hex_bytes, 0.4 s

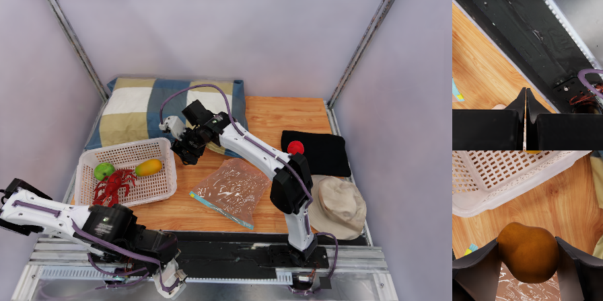R -119 733 448, -62 77 11, 23 5 97, 55. L -141 718 127, 38 92 -10, -68 20 -71, 0. Camera 919, 2 84 54, 100 -2 0

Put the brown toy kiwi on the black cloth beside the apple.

6989616BC6E47BE911D9B800800800800800800FFF
